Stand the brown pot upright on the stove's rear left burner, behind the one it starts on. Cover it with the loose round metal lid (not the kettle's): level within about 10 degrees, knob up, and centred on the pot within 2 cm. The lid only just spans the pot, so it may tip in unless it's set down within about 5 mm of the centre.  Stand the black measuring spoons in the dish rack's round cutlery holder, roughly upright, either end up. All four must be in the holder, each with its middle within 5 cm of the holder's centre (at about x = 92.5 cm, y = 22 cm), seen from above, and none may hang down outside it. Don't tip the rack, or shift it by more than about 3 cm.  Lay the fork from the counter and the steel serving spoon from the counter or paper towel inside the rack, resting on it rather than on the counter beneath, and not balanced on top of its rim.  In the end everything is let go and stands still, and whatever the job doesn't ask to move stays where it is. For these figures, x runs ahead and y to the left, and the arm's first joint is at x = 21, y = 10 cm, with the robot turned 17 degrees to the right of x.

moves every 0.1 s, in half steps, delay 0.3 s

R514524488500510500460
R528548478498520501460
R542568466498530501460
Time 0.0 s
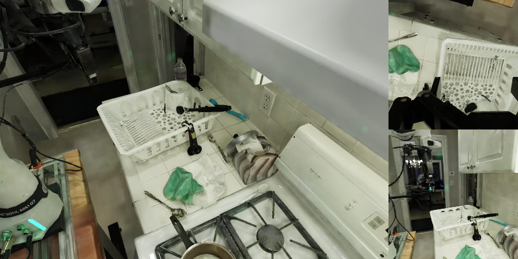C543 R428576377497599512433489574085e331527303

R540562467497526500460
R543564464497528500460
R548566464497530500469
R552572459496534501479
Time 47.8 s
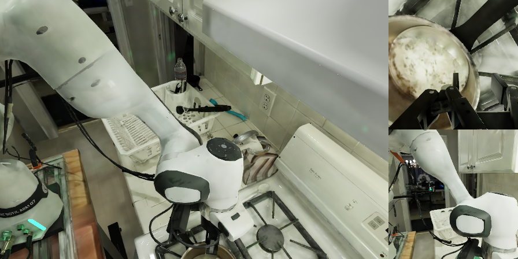C543 R510665304497598483516518597042e423526334

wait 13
R498500501498502501460
R498500501498502501460
R498498501500502500461
R500498500500502500470
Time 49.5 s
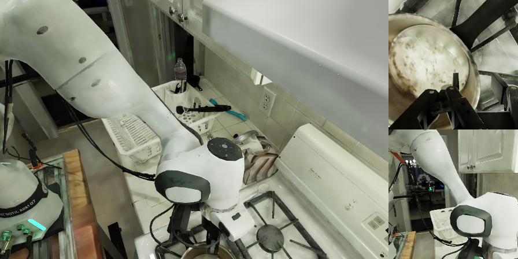C543 R510665304497598483516518597039e423526334

R501498502500502500480
R501498502500502500489
R498500501500502500493
R497502502500502500494
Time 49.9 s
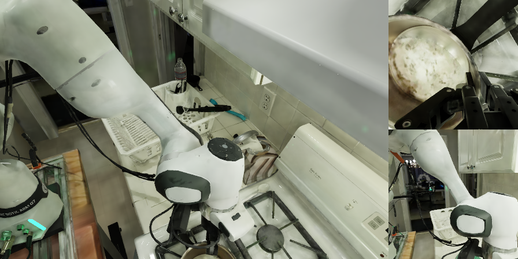C543 R510665304497598483516518597007e423526334

R497502502500502500494
hold
hold
R497502502
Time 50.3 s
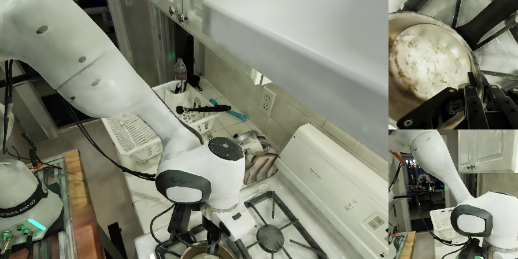C543 R510664304497598483517518597006e423526334

R497502502
R497502502
R497502502
R497502502
R497502502
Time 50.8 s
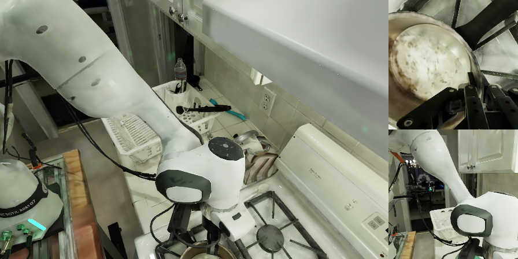C543 R510664304497598483517518597006e422526334

R497502502
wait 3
R498480501500494500494
R498458501500490500494
R510440507500476500494
R524426513500460500494
R537432518499448498494
R548442520498442497494
R557456518496440498494
R563468517496440498494
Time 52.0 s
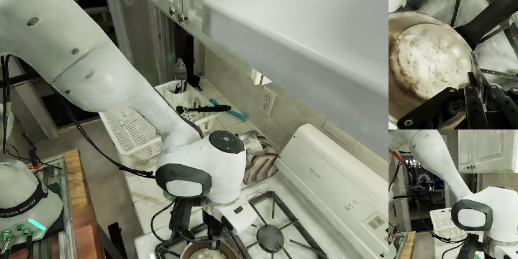C543 R511659307498599484506516598006e420525334

R568474513496440498494
R573478510495440496494
R579482508497440495494
R583484507495438493494
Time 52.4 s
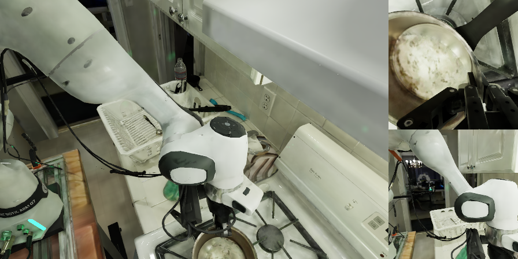C543 R516656313502599485479515597006e420524334

R586486508495438493494
R589486508497438492494
R589486508497438492494
R590486510497440492494
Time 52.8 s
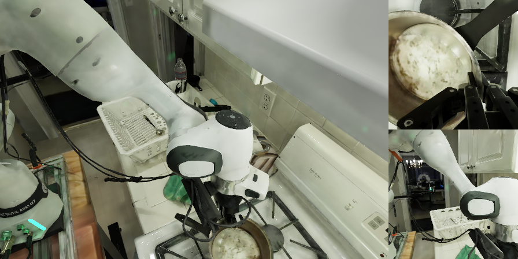C543 R522655318505599486454515588006e421525334

R590486510499440491494
R590488512499440491494
R590500512499440491494
R588510514499442491494
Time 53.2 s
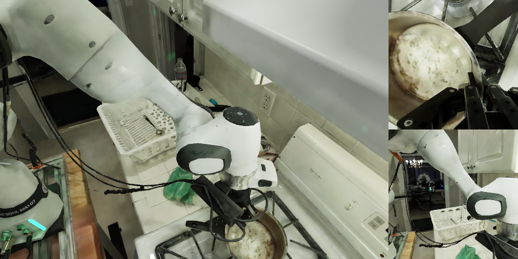C543 R529656322508599488432514572006e425528334

R577508504500456490494
R567516497500468490494
R556518490500476490494
R551518489500480490494
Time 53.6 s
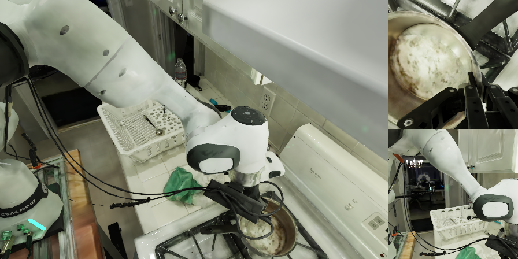C543 R535658326510599491416514553006e428531333

R546512489499484488494
R546506489499488488494
R544502489499490488494
R542498487499490491494
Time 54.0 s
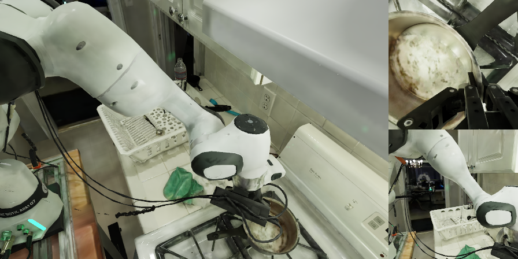C543 R537663326511599492413513546006e431534332

R538504488499490491494
R538508488499490491494
R535512487499490491494
R535512487500490493494
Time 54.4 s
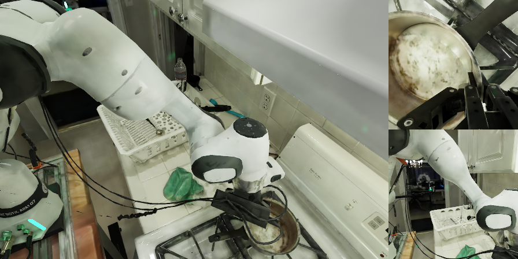C543 R538665326512599492412514546006e433535332

R532510487498490494494
R532510487498490494494
R532510487498490494494
R532510487498490494494
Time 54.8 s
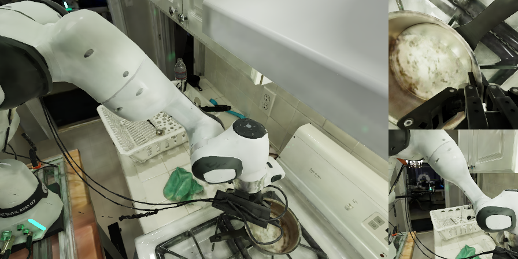C543 R539665327513599492412515546006e433536332

R532510487498490494494
R529510489498490494494
R527510490499492496494
R523508494499494496494
R519506496500494497494
R513504498
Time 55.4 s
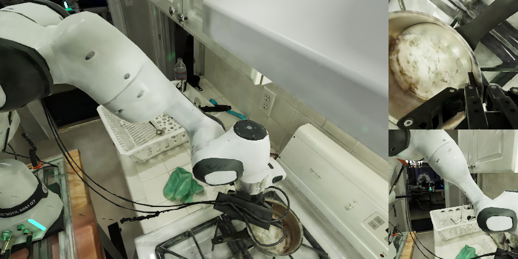C543 R540665325514599492411516544006e434536331

R510504500
R507504500
R507504500
R506504501499498498528
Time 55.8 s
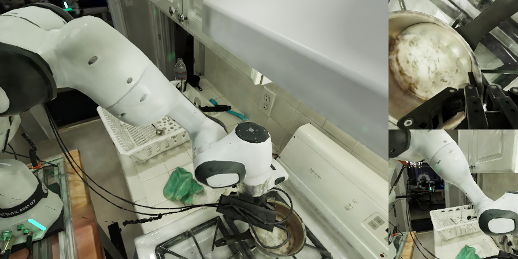C543 R542666325515599492411517542006e434537331

R506504501499498498528
R507502500499498498527
R506496498499500498518
R504488495499500498509
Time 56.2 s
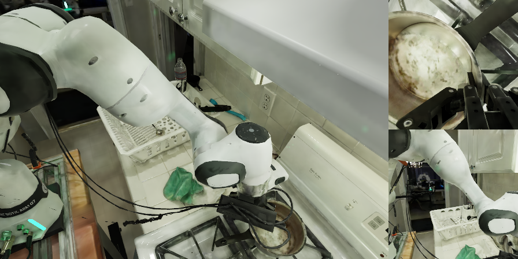C543 R542667325515599493411517542016e435538331

R500486497
R498488497
R494490499
R493492500
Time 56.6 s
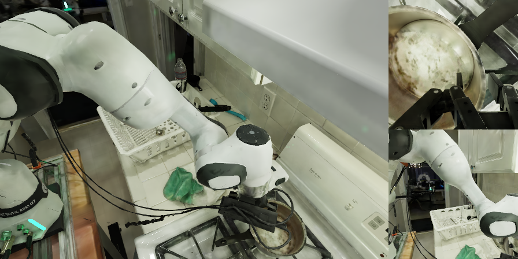C543 R543668325516598492411518541034e436539331

R493492500
R492494499
R490496500
R490498500
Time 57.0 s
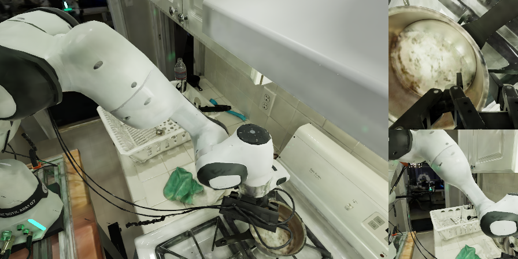C543 R544667325516598492411518541034e435539331

R490500500
R493500500
R496500501
hold
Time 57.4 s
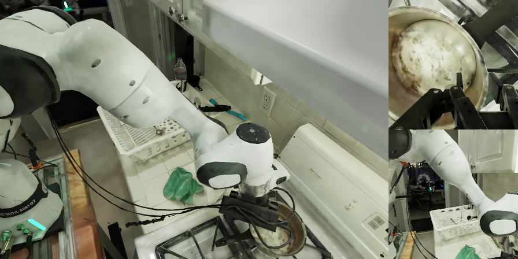C543 R543666325516598492411518541034e435538331

hold
hold
R486456505500500500505
R474412511499500498505
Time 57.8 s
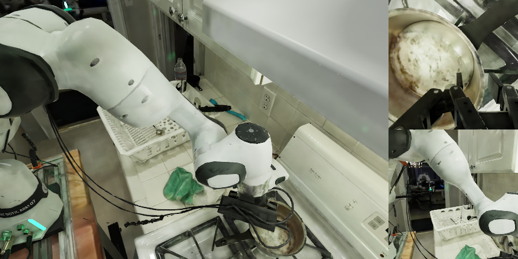C543 R543666325516598492411518541034e434537331

R437394525493494493500
R403392537489488488500
R385416549486486488500
R385438552487486485500
R394454548488486484500
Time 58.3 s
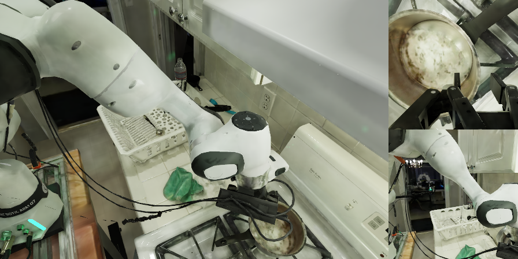C543 R539654327519598490410521538039e427530332

R425472533492490486500
R446478545492490486500
R464482560491488484500
R471482580489484481500
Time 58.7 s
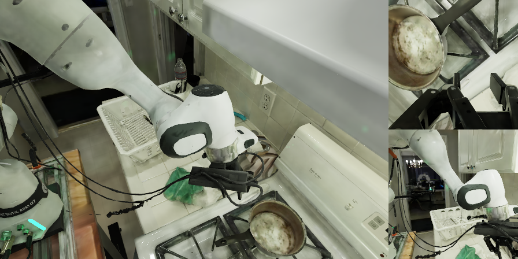C543 R523646334525595484409529529039e413520335

R480486565494488485500
R494490571495490486500
R509492575495490486500
R520496587493488483500
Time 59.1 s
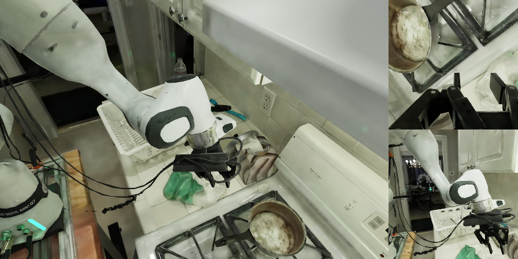C543 R517644344533592480409537520039e406517337

R520500569495490486500
R526502575494490487500
R533504577494490487500
R538506591491488487500
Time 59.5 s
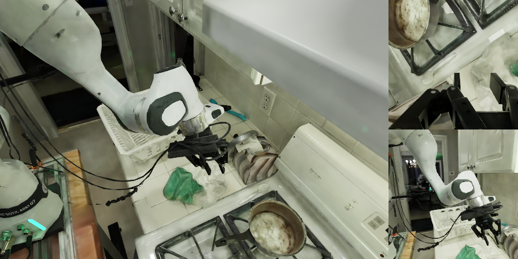C543 R516643355540589478411543513039e405516339

R535508571492492489500
R536512575490492490500
R539512580489492488500
R540512592488490486500
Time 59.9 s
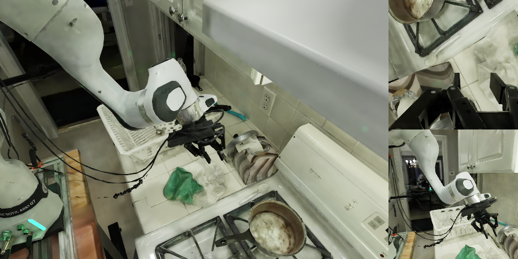C543 R517643366546586479413549506039e405517342

R536512575490492490500
R535512581490492490500
R537512587489490488500
R538512598488488486500
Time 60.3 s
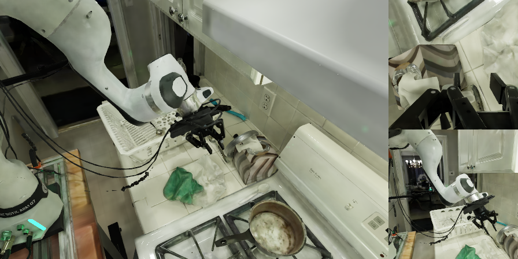C543 R519643377552582477415553499039e408518347

R533514582490492490500
R543522582489492488500
R551528579489490488500
R555532578489490488500
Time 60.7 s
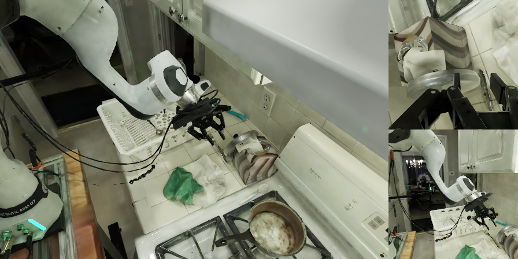C543 R521643387558578476419557492039e410521352

R553532575489490488500
R551532565490492490500
R547532555491494491500
R544528545494496492500
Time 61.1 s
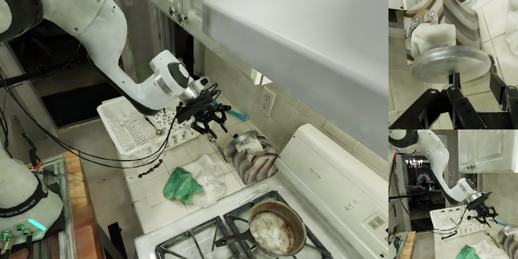C543 R525645396563574475422561485039e413525357

R539526538495496493500
R534524535497496495500
R532522531497496495500
R529520531497496495500
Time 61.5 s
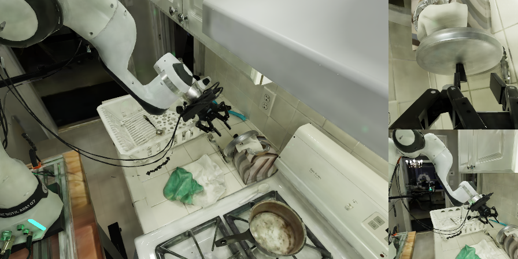C543 R529648401566571475425563480039e417528361

R528522532497498495500
R526520530497498495500
R521518527
R518516522
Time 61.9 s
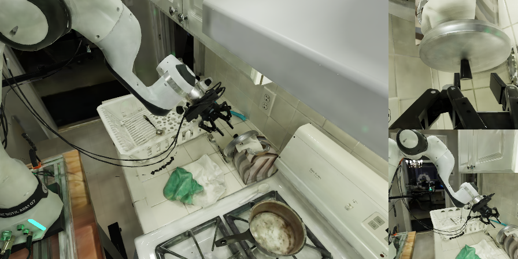C543 R532649403567570475426564478039e418531363

R516514518
R514514517
R513512518
R510512515
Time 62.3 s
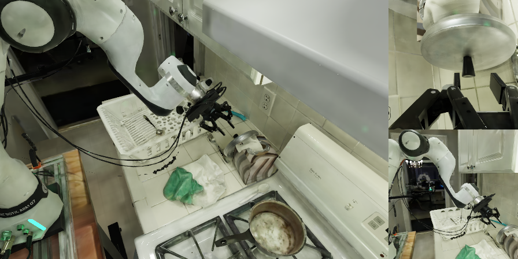C543 R533649404568569475426564478039e420532364

R508510511
R507506503
R504500499
R502498496
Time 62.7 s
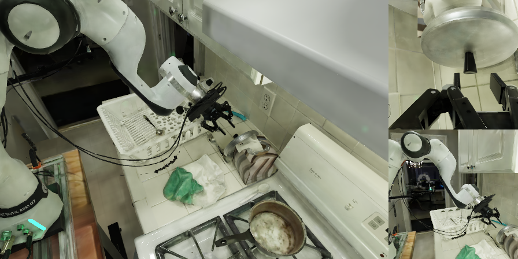C543 R534651407568569475427564477039e420533365

R498496497
R496496498
R496498501
R496498501
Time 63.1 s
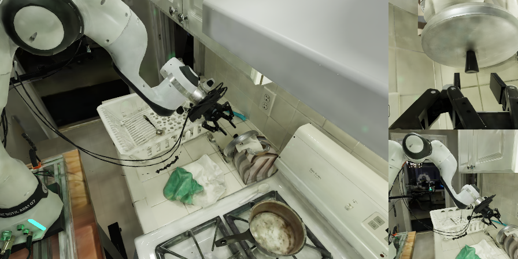C543 R535651406569568475427565477039e421534366

R494498499
R496498498
R496498498
R496498498
R496498498
R496498498
R496498498
R496498498
R496498498
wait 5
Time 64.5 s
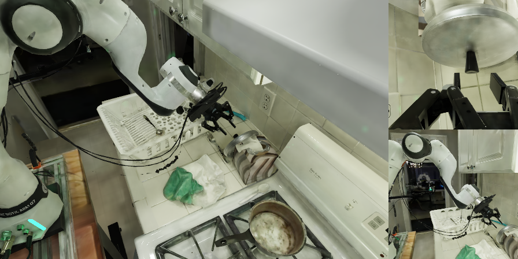C543 R534651406569568475427565477039e421534366

hold
R511512492498504501500
R521520485498508504500
R527524483498510504500
R531530485497508502500
R535532490496506501500
R534532496
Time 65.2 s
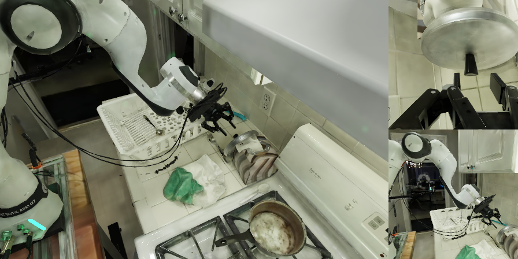C543 R535651405568569473426564479039e421534366

R533530499
R530526501
R529524499
R530524498
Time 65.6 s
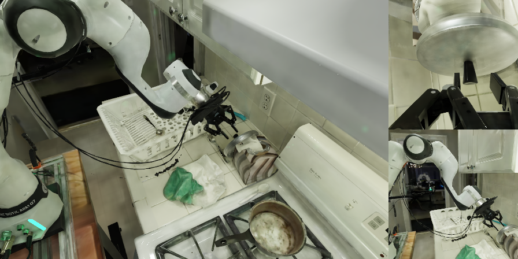C543 R537654403567569472426564480039e423536367

R530524498
R527522500
R524520503
R521516505
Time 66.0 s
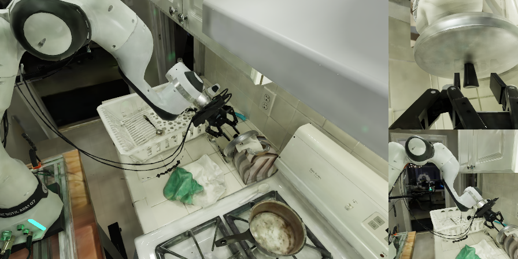C543 R539656402567569471426564480039e424538367

R519514506
R515512504
R510510503
R504506502
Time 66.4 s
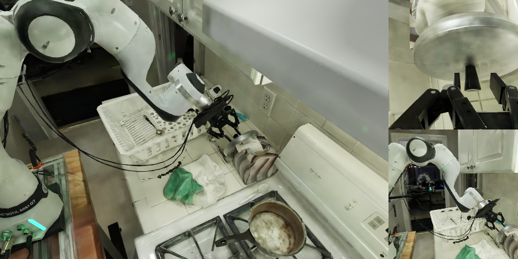C543 R540657402567568471426564480039e425539368

hold
hold
R496496501
R496498501
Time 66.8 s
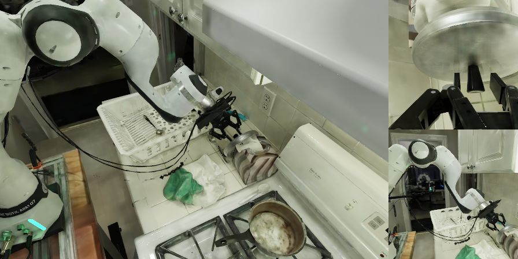C543 R542658402567568470426564480039e426541368

R496498498
R496496498
R498496497
R498496497
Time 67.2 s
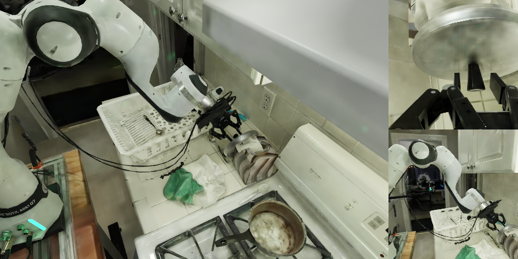C543 R542659403567569471426564480039e427541368

R496496498
R496496498
R496496498
R496496498
R496496498
R496498498
R496498498
R496500498
